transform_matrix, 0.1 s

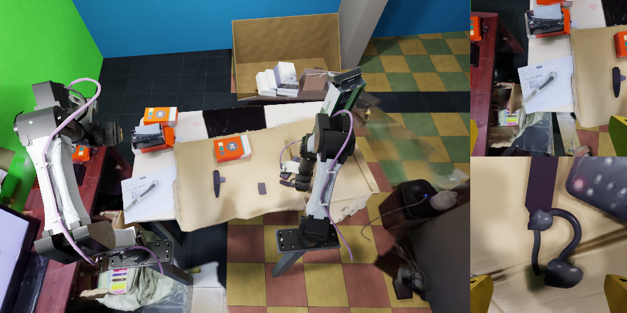R 279 -344 69, -4 1 -100, 95 -30 -4, 77. L 269 330 511, 48 3 -88, 2 -100 -2, 93. Camera -195 -36 1136, 50 -3 -86, -9 -100 -2
right matrix: 0.298 0.954 -0.038 0.279 0.955 -0.298 0.009 -0.344 -0.003 -0.039 -0.999 0.069; gripper: 0.077
left matrix: 0.876 0.021 0.482 0.269 0.009 -1.000 0.027 0.330 0.483 -0.019 -0.876 0.511; gripper: 0.093

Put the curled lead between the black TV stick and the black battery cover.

right matrix: 0.290 0.957 -0.019 0.284 0.957 -0.290 0.004 -0.343 -0.001 -0.019 -1.000 0.046; gripper: 0.078
left matrix: 0.876 0.021 0.483 0.269 0.010 -1.000 0.026 0.330 0.483 -0.018 -0.875 0.511
